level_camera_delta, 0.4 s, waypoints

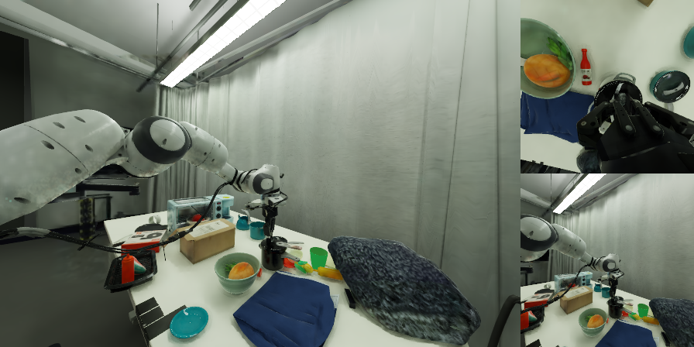R 54 333 740, 2 100 0, 31 0 95, 21. Camera 449, 0 4 100, 100 -3 0

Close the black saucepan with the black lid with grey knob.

R500497500501500501480
